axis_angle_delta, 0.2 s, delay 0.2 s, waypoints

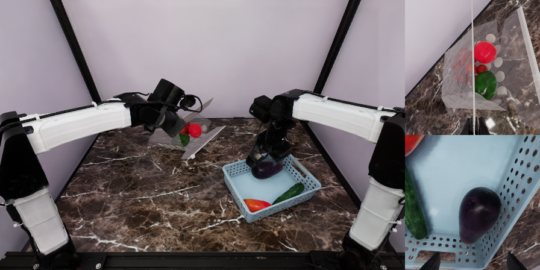R 302 -224 145, 13 -6 -99, 82 56 8, 63. L 391 112 237, 74 -14 -66, -54 -71 -45, 1. Camera -180 8 658, 77 1 -64, 0 -100 -1

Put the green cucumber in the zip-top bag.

right position: -3.9 -4.7 -1.4; rotation: -0.69 0.69 -0.21 10.7; gripper: 5.8
left position: 0.1 0.2 0.0; rotation: -0.81 0.14 -0.57 0.3; gripper: 0.0
